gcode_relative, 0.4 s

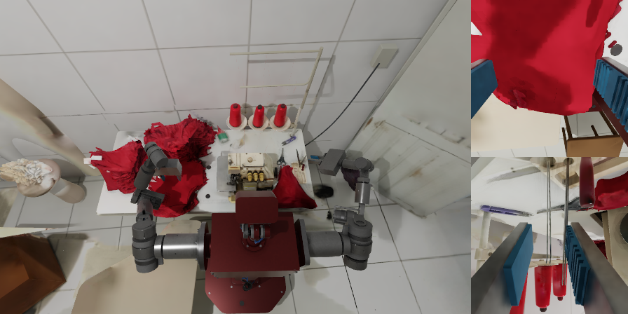R 511 -377 103, 47 65 -59, -81 58 -1, 24. L 370 372 192, 1 -4 -100, -4 -100 4, 74. Camera -148 48 1330, 49 0 -87, -1 -100 -1

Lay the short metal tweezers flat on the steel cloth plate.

T1 G91 G1 X16.0 Y21.9 Z-21.8 A0.1 B0.4 C0.1 S0.0
